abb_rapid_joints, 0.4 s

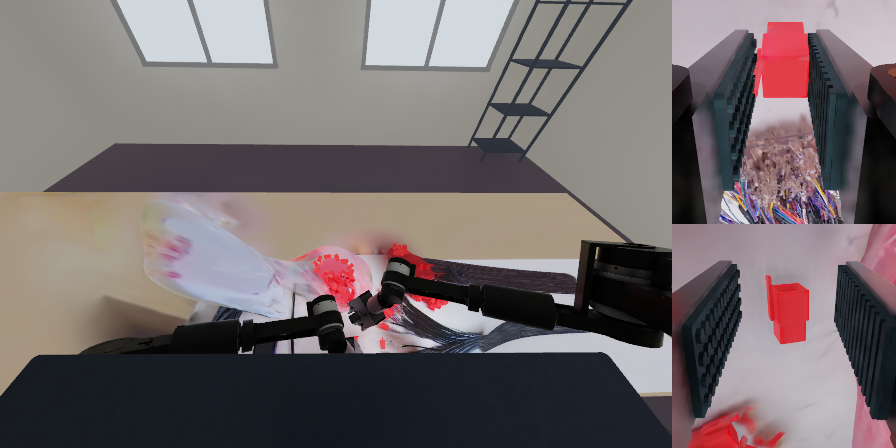R joints -40 69 -79 46 56 -53, 425 -87 64, 22 17 -96, 82 50 28, 35. L joints 48 98 -63 133 -59 12, 252 -104 58, 0 -29 -96, 100 4 -1, 18. Torso joints 404. Base. Camera 105 -2 893, 70 -2 -72, -1 -100 2
T_ROB_R: MoveAbsJ [-40.0,69.1,-79.4,45.6,56.0,-53.0], vmax, fine, tool0;
T_ROB_R: g_MoveTo 35.5;
T_ROB_L: MoveAbsJ [48.5,97.9,-63.0,132.8,-59.4,12.3], vmax, fine, tool0;
T_ROB_L: g_MoveTo 17.9;
Set_torso [403.9];
Set_base [0.0,0.0,0.0];

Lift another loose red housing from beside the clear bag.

T_ROB_R: MoveAbsJ [-40.0,70.5,-78.2,44.5,57.3,-53.4], vmax, fine, tool0;
T_ROB_R: g_MoveTo 36.9;
T_ROB_L: MoveAbsJ [48.7,99.8,-61.1,133.5,-60.6,12.1], vmax, fine, tool0;
T_ROB_L: g_MoveTo 13.7;
